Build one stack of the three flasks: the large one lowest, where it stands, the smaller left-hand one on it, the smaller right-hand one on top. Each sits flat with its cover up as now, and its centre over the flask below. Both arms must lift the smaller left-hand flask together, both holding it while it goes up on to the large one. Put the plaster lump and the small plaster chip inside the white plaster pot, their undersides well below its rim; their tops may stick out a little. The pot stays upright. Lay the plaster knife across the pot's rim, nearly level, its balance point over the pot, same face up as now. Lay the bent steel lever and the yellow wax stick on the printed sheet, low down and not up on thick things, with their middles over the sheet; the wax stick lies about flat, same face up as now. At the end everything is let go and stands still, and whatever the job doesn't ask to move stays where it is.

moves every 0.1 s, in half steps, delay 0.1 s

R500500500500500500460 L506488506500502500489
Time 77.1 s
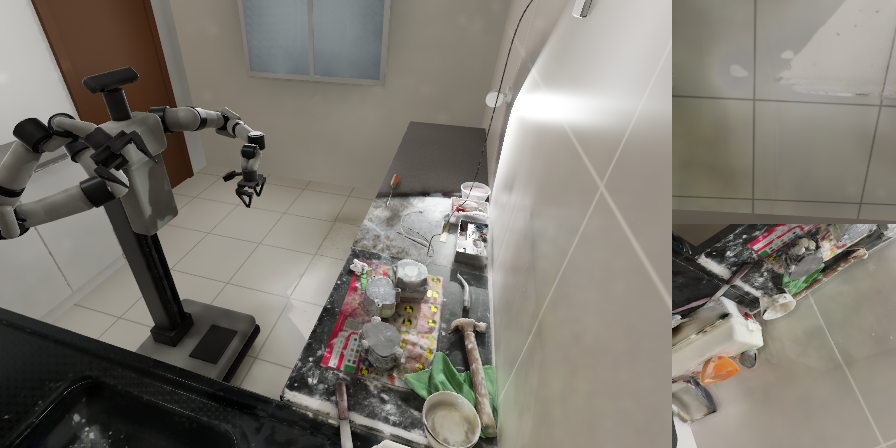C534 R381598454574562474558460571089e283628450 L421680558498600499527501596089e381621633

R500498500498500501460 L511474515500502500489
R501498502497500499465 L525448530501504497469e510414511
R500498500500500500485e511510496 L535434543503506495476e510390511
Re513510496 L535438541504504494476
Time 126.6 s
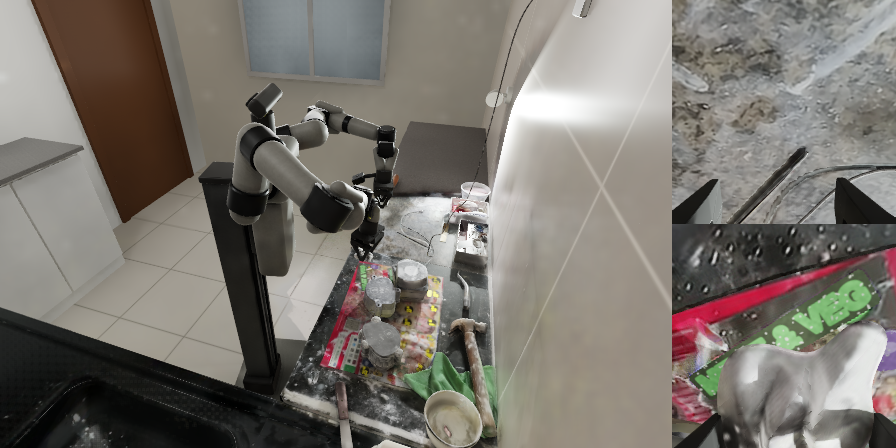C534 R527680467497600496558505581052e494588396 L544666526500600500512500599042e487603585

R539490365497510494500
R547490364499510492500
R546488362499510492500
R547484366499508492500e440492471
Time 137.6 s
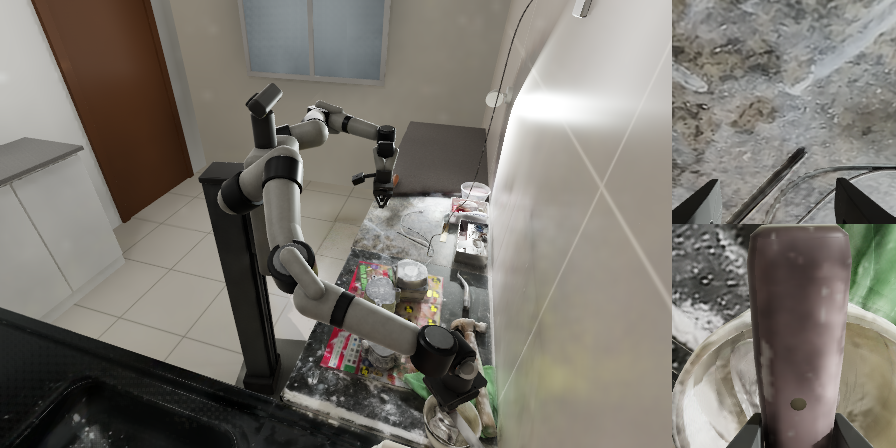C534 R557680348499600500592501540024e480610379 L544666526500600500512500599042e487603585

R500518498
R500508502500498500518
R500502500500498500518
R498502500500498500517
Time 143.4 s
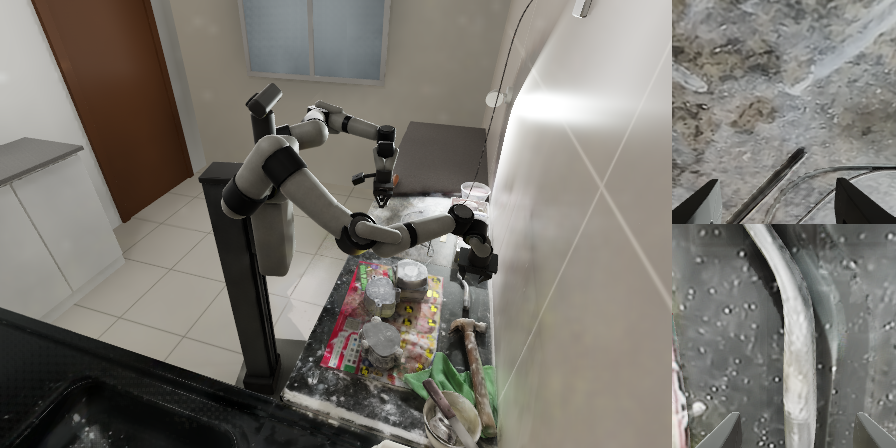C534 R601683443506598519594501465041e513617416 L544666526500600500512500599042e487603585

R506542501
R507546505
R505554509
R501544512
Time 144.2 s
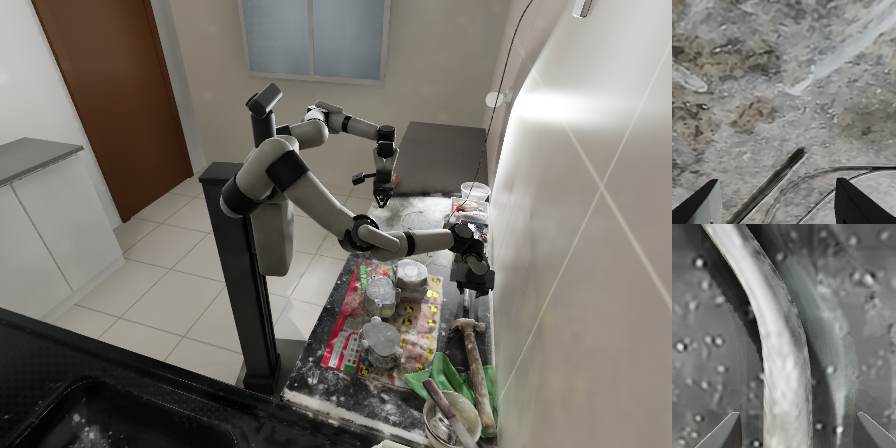C534 R603697443506598519594501465041e514622422 L544666526500600500512500599042e487603585

R498506504
R500502504500500498460
R502500504500500498460
R501500506502498500474
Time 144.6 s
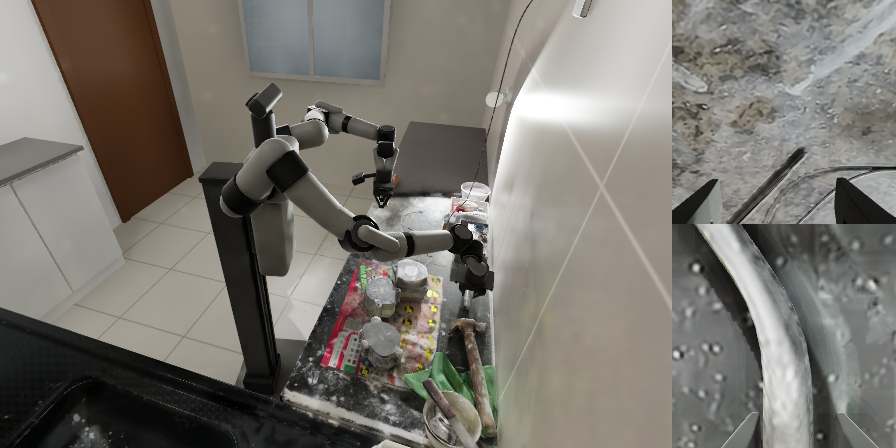C534 R603698444506598519594501465022e514623423 L544666526500600500512500599042e487603585

R500500504502498500484
R500500502500500500484
R500500502500500500484
hold
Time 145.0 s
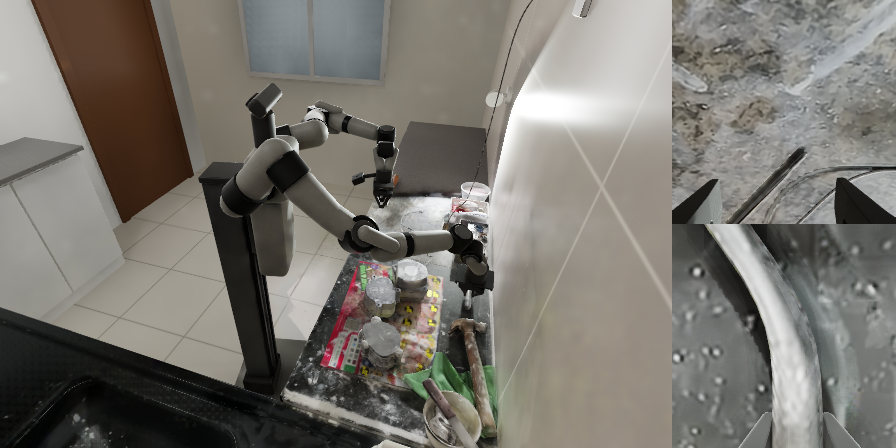C534 R603698444507598519594501465017e514623423 L544666526500600500512500599042e487603585

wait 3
R498486500
R498472500
R498458498
R500450496
R504444496
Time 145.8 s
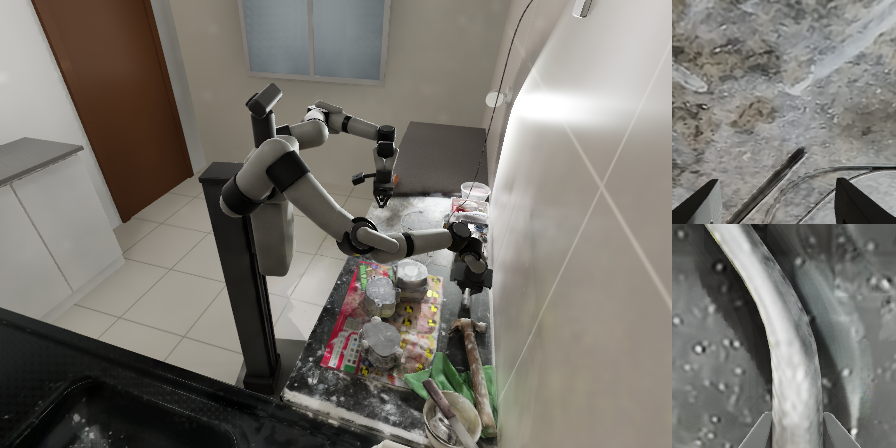C534 R601695444505598520594502465017e513623420 L544666526500600500512500599042e487603585

R502446496
R477456478500508500490
R457460459500518500490
R429478428500528500490
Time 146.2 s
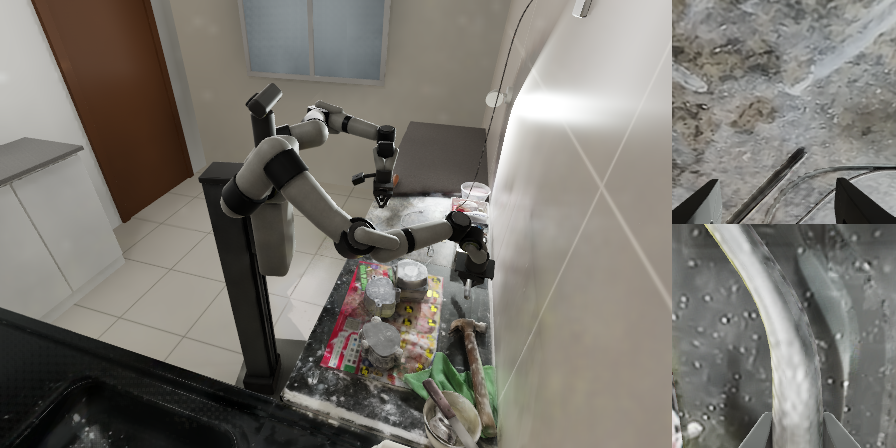C534 R599686443507598520593501462017e510621413 L544666526500600500512500599042e487603585

R413494405500534500490
R399508395498536502490
R397510395498538502490
R404502400498536500490e409526426
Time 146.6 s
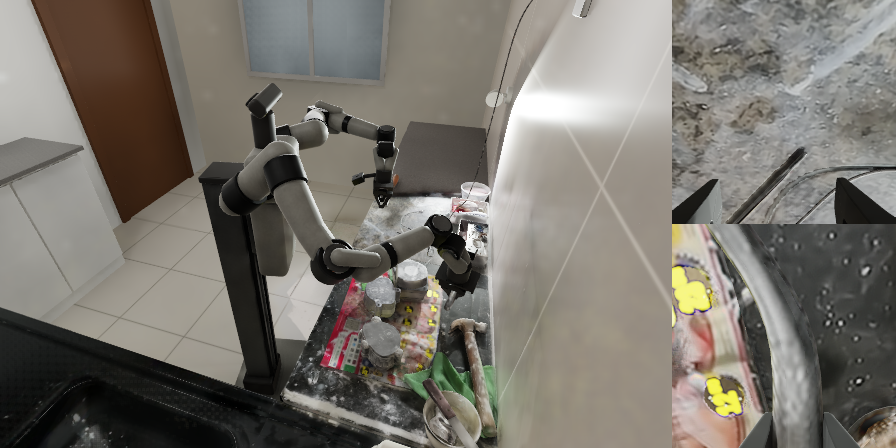C534 R581684427511598518582502442017e497623395 L544666526500600500512500599042e487603585

R405500406498534500490e408526438
R419514425498528502490
R433526441498524502490
R460546470500512502490
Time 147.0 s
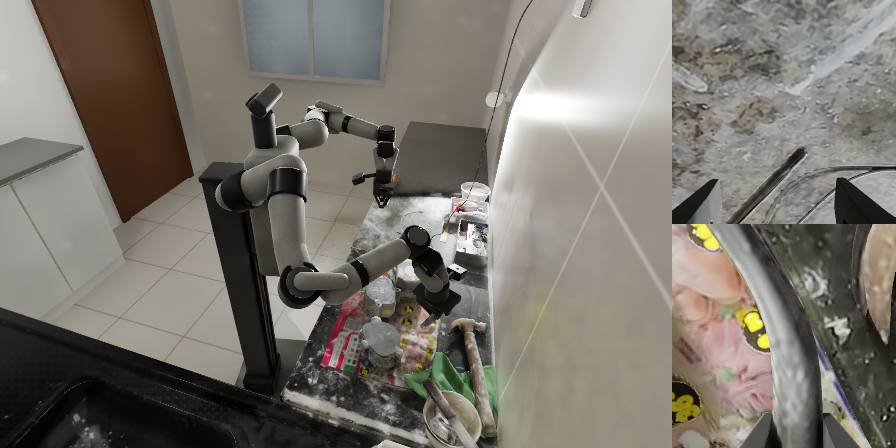C534 R565684410515598514566500425017e481628384 L544666526500600500512500599042e487603585

R479564492
R494556499
R500540500
R506524497
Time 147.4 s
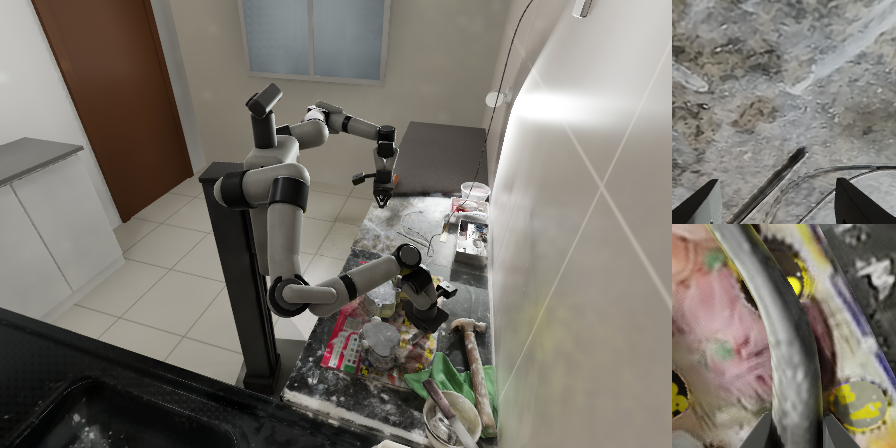C534 R559696408513598515564503423017e476634384 L544666526500600500512500599042e487603585

R510514497
R506508497498500498518
R506504497498500498518
R505500495498500498516
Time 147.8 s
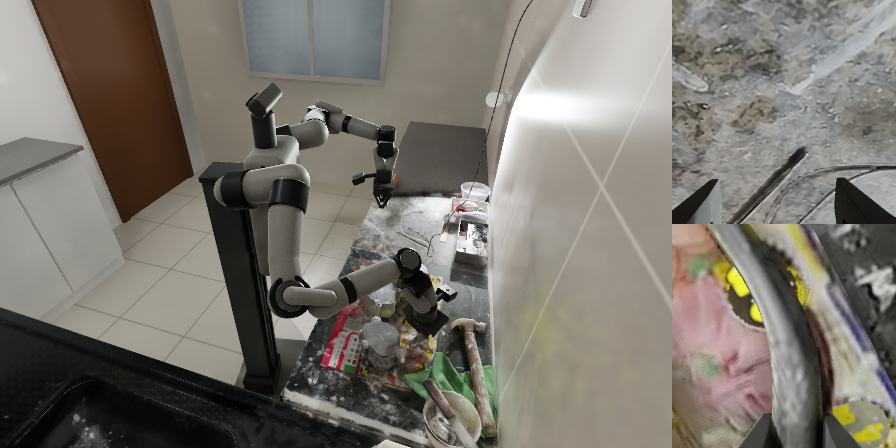C534 R561698408514598514564502423025e475636385 L544666526500600500512500599042e487603585

R504498498
R504498498
R504498498
R502500498
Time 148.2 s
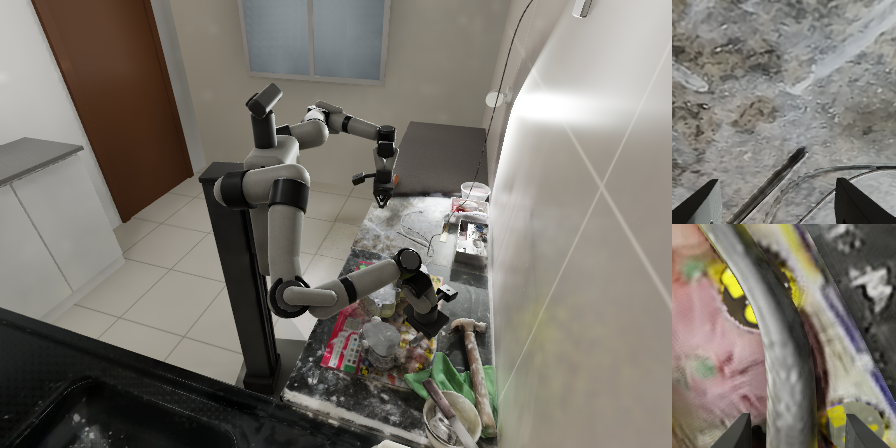C534 R561698407515598514564502423033e476636385 L544666526500600500512500599042e487604585

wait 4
R500486500 L496500486498506496500
R500470500 L493502473495512493500
R494442503 L481504440490524487500
R487422508 L474506416488532483500
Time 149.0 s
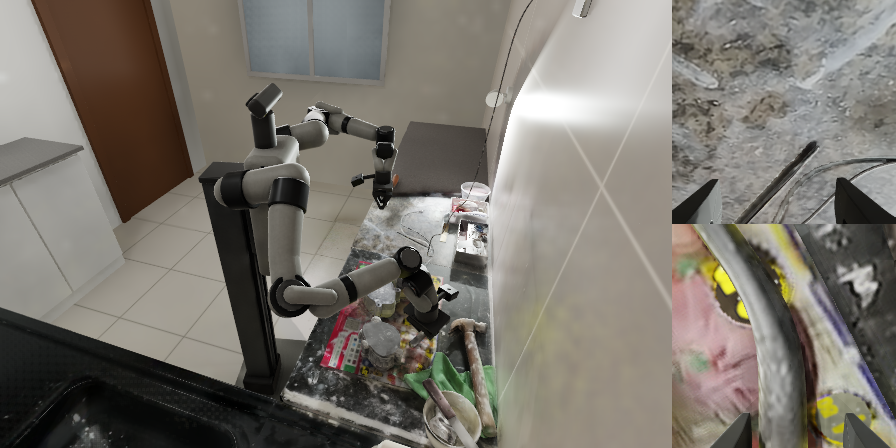C534 R561695407515598513563500423033e475634384 L544666523504600499517501599042e487606585

R463430514508484497500 L465506389483542478500e513560486
R446442516511468493500 L466508377481546474500e519582476
R402460525515452494506 L461504368479550474500
R368476539518442500506 L467500367478548470500
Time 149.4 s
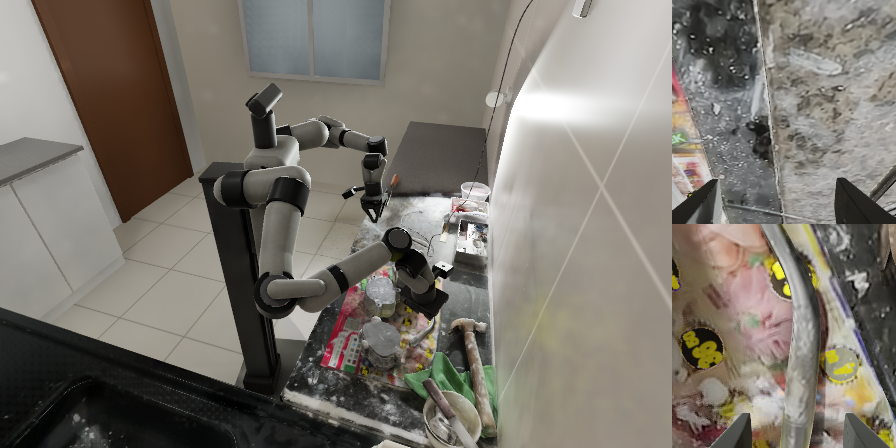C534 R555677410521595523577498437035e465625377 L537668500519597485549504587042e489624578

R366480539514444502506e382396467 L460500358475548473500e489656383
R372480541514446500500e381450496 L459492356475548475500
R393486547512452501500e397490512 L472488376479544472500
R395490564514452502500e406516523 L475494384481542474500
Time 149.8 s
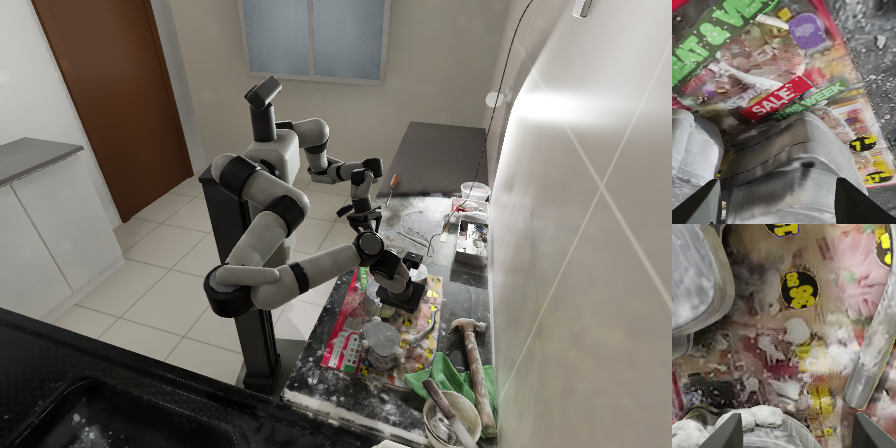C534 R542672409520593531588497453040e449618374 L530669476527590465574504568042e489647562

R412502558511464507500e434514518 L480506414486530481500e504528449
R442512539507480509500e465524510 L483512442491522489500
R470514522505492509500 L493518475495512493500
R489510511 L497528488496506496500
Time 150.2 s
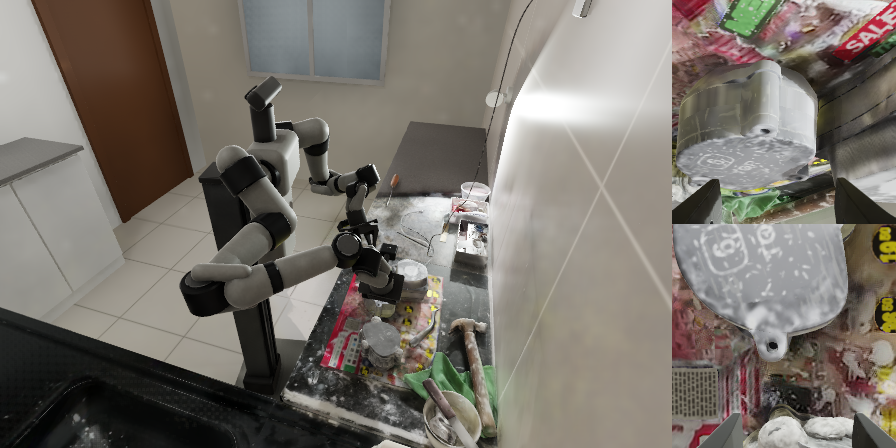C534 R531670416513591539595500468040e438622376 L526671461528584453585500552042e490655551

R493512507 L500528498
R493514509 L502516500
R493508509 L502504500
R495500507
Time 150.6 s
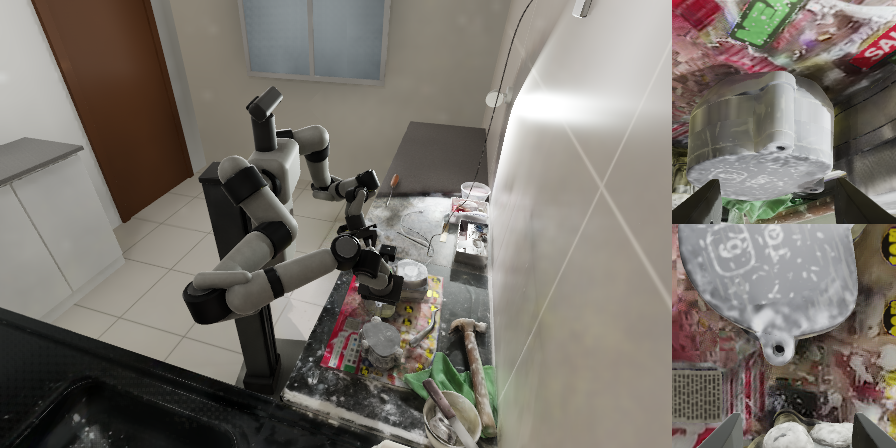C534 R530672416512591539595500469040e438627376 L525674460527583451586501551042e492660551

R496496504
R496498502
hold
hold
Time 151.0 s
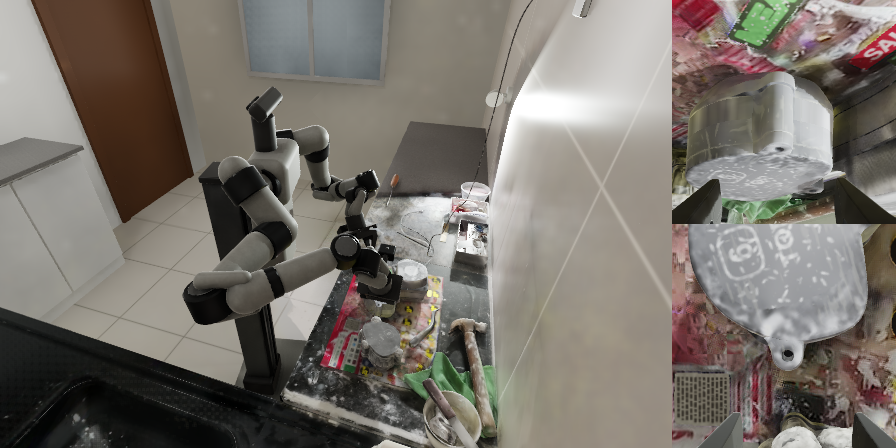C534 R530672417511591540595501470040e438627376 L525674460528583452586501551042e492660551

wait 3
R498516500 L507498487
R496528498 L511494475
R498540498 L511520477
R502546500 L510548485
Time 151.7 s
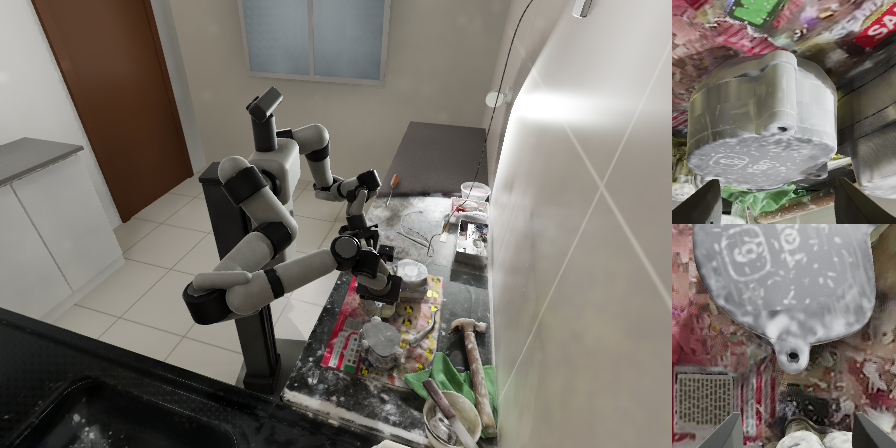C534 R529674417510591540596502470040e438627376 L527673457529582451587499550042e494660549

R502548500 L506576479
R504546500 L506580469
R509552507 L505560471e500494504
R514554516 L506542479
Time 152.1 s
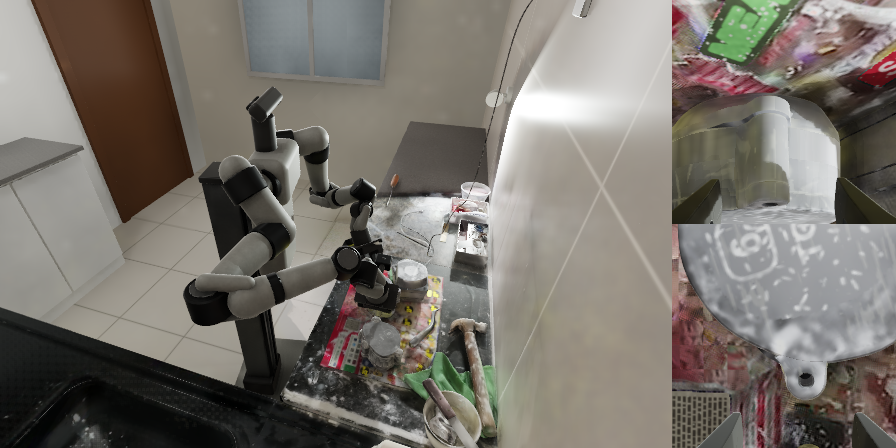C534 R529683419510591540596502471040e439627376 L530685452529582451586499550042e490663546

R512540515 L509530493
R509524509 L509524493e529468521
R512518501 L500518496e531464525
R508518503 L507512505
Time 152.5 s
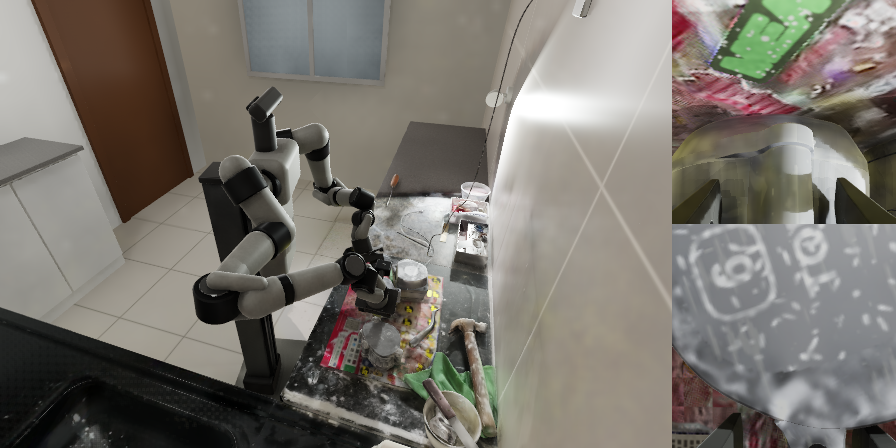C534 R529690422510591539596502470040e443624374 L530689449527582450587501550042e494659548

R504512504 L507510505
R502506502 L502510502e507492505
R502504502500502498460 L502510502502498500460e507492505
R502504502500502498460 L504510502502498500460
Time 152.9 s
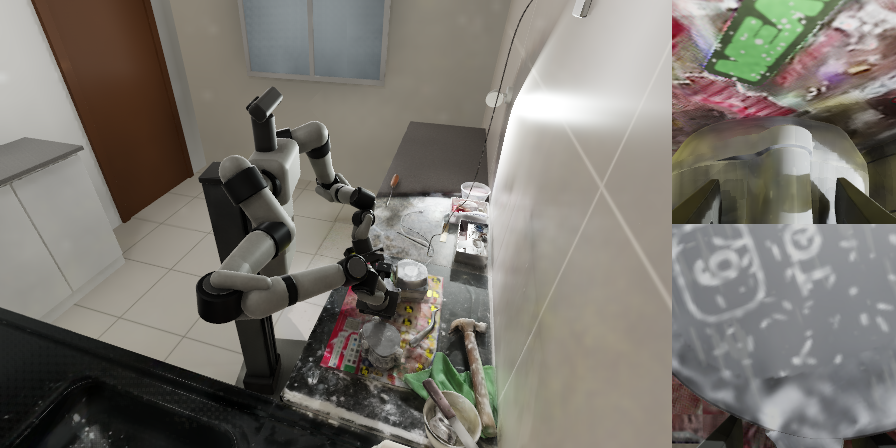C534 R530692422511592538595501470033e445623374 L530689449527583451587501549035e496656550

R498504504502500500474 L504508502500498498472
R497504506502498502485 L502502500498498500484
R497502506502498500485 L504500500500498500484
R499502506502500500485 L502502500500498500484
